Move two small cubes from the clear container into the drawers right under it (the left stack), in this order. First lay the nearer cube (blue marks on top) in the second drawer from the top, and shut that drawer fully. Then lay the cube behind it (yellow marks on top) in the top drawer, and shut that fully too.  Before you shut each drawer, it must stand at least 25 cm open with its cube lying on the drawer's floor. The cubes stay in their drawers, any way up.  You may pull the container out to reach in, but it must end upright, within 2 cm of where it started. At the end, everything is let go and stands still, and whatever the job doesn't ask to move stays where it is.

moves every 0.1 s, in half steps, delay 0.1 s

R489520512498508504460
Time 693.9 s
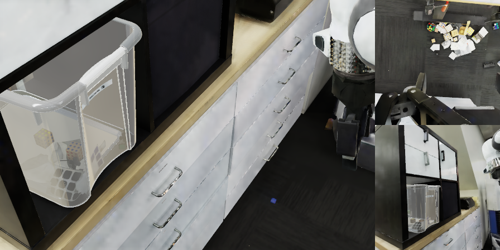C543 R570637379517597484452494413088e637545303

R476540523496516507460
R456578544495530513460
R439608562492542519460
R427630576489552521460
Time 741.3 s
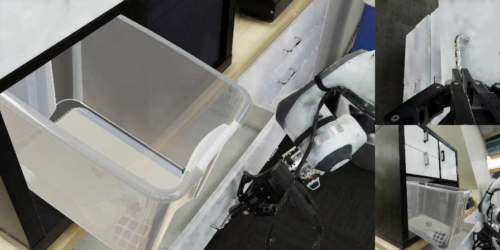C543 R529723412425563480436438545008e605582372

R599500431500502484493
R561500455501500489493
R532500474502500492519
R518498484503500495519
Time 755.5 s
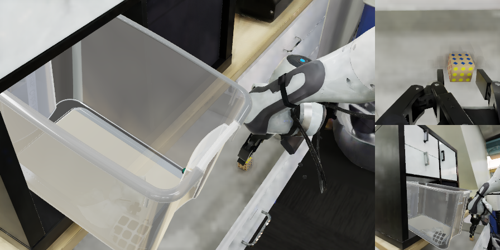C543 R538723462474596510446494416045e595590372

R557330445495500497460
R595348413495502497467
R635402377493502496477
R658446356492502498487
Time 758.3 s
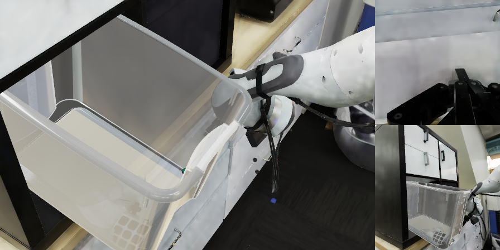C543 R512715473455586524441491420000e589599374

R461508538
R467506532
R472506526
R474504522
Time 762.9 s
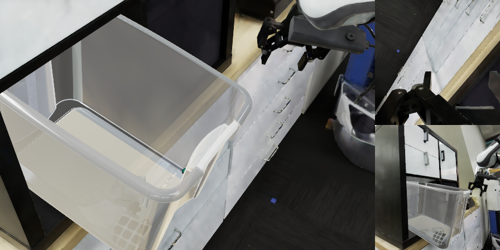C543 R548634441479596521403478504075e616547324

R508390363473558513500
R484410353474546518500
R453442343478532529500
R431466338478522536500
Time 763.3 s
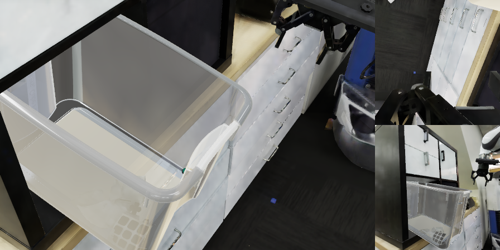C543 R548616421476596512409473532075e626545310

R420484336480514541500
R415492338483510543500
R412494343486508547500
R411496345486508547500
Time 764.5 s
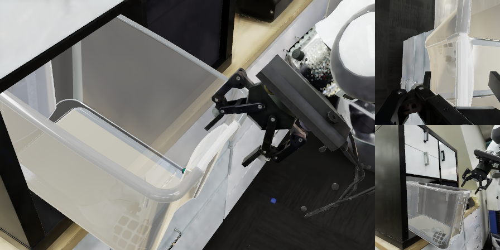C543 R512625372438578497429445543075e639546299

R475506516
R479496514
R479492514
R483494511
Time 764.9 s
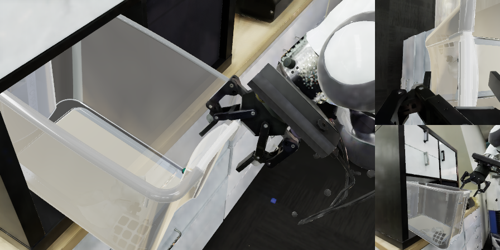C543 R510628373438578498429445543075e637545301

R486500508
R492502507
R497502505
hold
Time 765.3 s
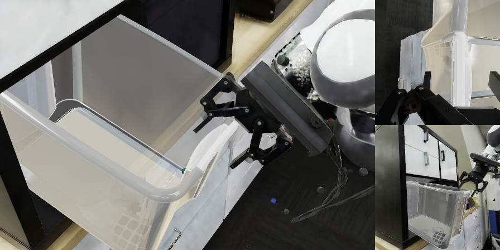C543 R508627374437578499429444543075e635545302

hold
R504498497
R502498496
R502498496
R502498496
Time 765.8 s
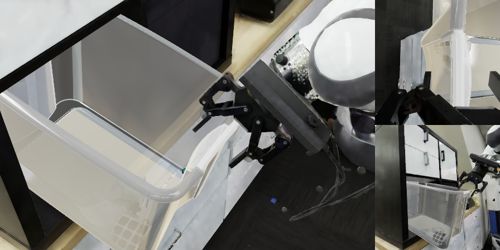C543 R508628374437578498429444544075e635545302

R504498497
R504498497
R504498497
R503496499502500501480
R500496500502500501480
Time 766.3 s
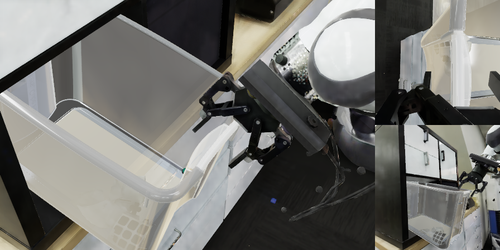C543 R508628374437578498430444544074e635545302

R496488503503500504467
R490484506504500505477
R484476509505500507477
R479472514505500507486
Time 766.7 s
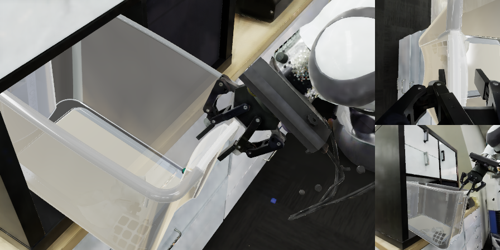C543 R507626375437577500430443544041e635545302

R472466519506498510485
R468464521508498511492
R463466526508498511494
R460468528509496512500
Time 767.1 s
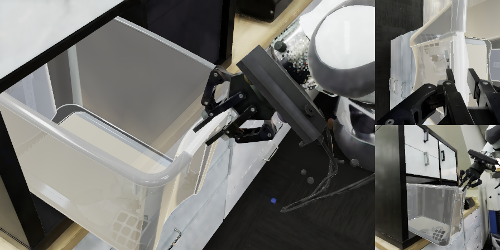C543 R504620376433574502434439543024e635545303

R455474533508496511500
R450478537509496509500
R446484541508496507478
R439490545506498506478
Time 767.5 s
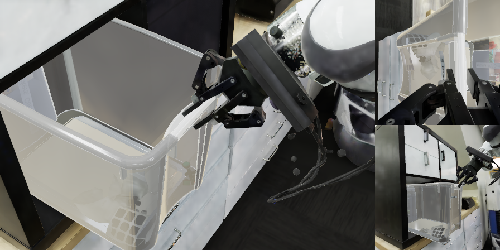C543 R500615379429570504437434541021e633545304

R431498551505496503481
R422506560505496503485
R409506571505496503485
R399508577505494503485
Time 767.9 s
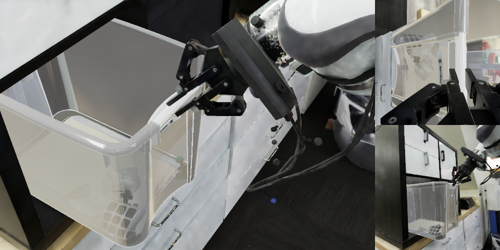C543 R493613384427569504438432540016e626544308

R393508581505494503490
R390508581505494503490
R390508581505492503490
R391510580504492502490
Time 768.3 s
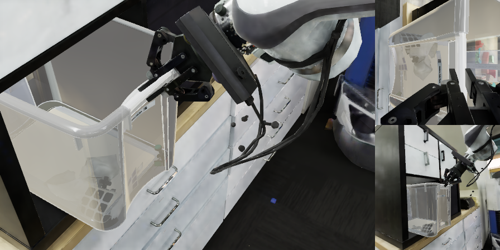C543 R481613393426568505439431539016e614546315

R395510575504492502490
R400510571504492502490
R415510561504492502490
R428510552502492501490
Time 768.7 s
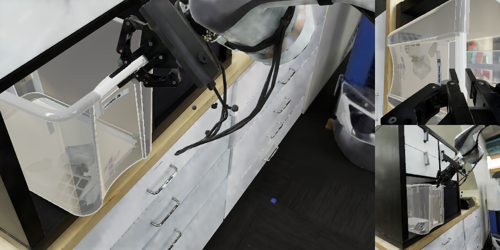C543 R468613401426567505439430537016e602549322

R451512540502494501490
R468512530
R480512521
R486512517
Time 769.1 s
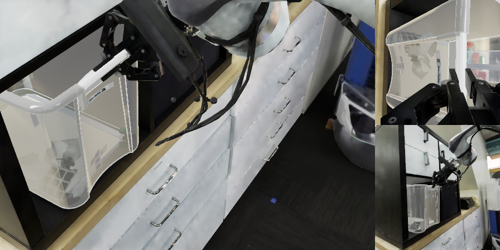C543 R462613405425566505439429536016e596552325

R490512515500496500524
R492512514500496500524
R493510512500496500524
R497508510500496500515
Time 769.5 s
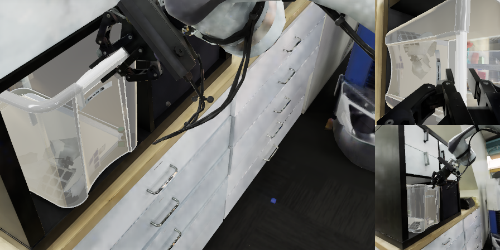C543 R461614407425566504439429536029e595553326

R515486501500496500506
R532468495
R562440486
R589422478
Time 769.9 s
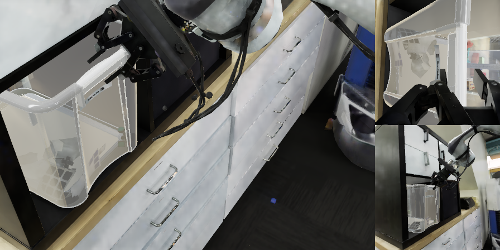C543 R461613409425566503439429535040e595553327

R612408465499500497513
R629410454500500496513
R622426448498502495510
R608446447497502494500
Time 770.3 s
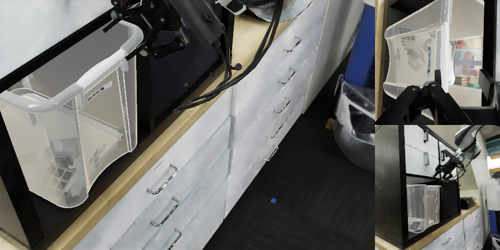C543 R471599409424565503440427533053e603550323

R579476454497502494500
R558498465497504494500
R539514474497504494500
R532518479497504494500
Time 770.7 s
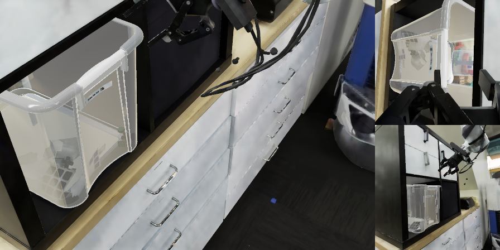C543 R480592405423564502440427533053e612547319

R527516483498504495500
R527510483498504495500
R525506484498504495500
R518502487
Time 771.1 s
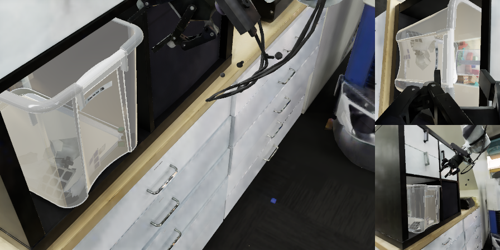C543 R481594404425566502439429534053e613546318

R509500491
R501500494
R495502497
R493502501
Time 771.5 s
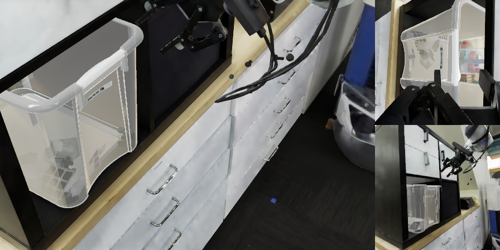C543 R484594402426567502438430535053e616546316

R491502504
R493500505
R493500508
R494502506
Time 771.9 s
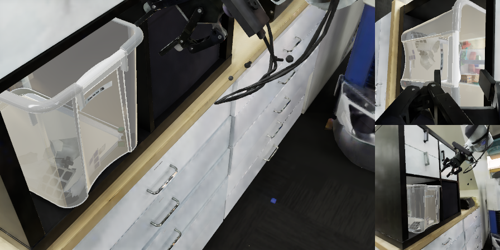C543 R484594402426567502438430535053e616546316

R494502506
R494502506
R495502504
R495500504
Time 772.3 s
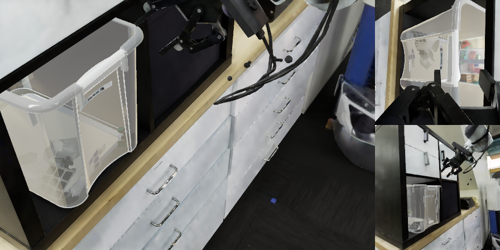C543 R484594402426567503438430535053e616546316

R496498503
R496496503
R496496503
R496496503
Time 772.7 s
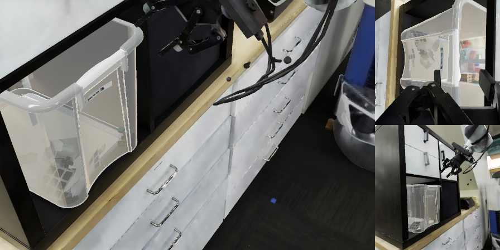C543 R484595402426567503438430535053e615546317

hold
hold
hold
hold
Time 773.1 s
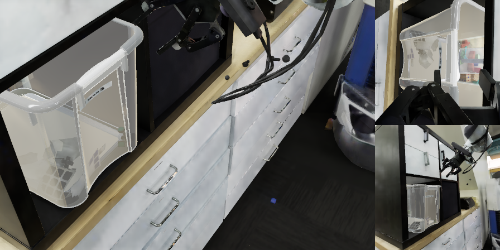C543 R483594403425567503438429535053e615546317

hold
hold
hold
hold
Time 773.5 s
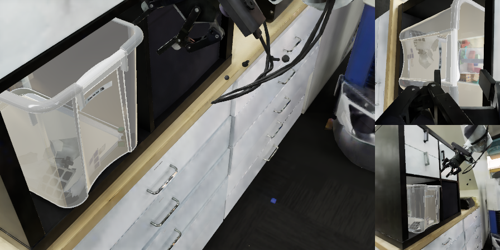C543 R483594403425567503438429535053e615546317

hold
hold
hold
hold
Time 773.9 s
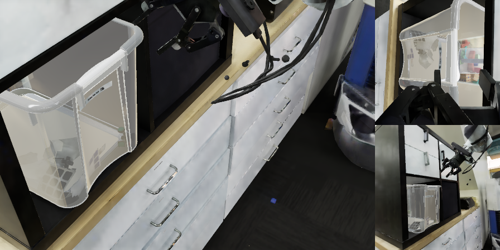C543 R483594403425567503438429535053e615546317

hold
hold
hold
hold
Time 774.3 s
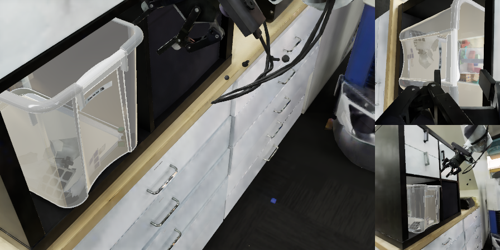C543 R483594403425567503438429535053e615546317

done
